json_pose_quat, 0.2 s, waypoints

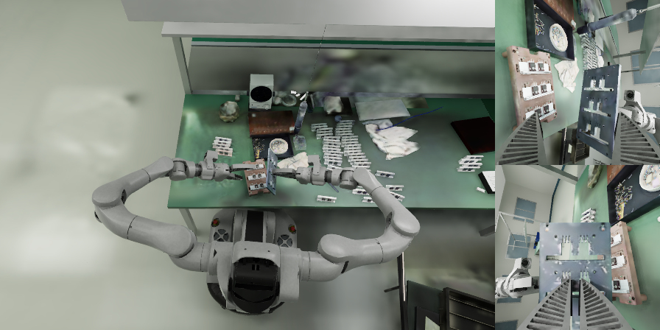R 488 -78 176, 21 90 -37, 11 -40 -91, 11. L 472 57 180, 27 -86 -44, 2 -45 89, 118. Camera -188 24 1378, 51 2 -86, 8 -100 2
{"right": {"position": [0.488, -0.078, 0.176], "rotation": [0.547, -0.829, 0.012, -0.117], "gripper": 0.011}, "left": {"position": [0.472, 0.057, 0.180], "rotation": [0.517, 0.845, 0.078, 0.111], "gripper": 0.118}}

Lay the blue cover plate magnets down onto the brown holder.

{"right": {"position": [0.479, -0.061, 0.179], "rotation": [0.595, -0.795, 0.040, -0.116], "gripper": 0.000}, "left": {"position": [0.468, 0.065, 0.180], "rotation": [0.564, 0.817, 0.070, 0.097], "gripper": 0.120}}
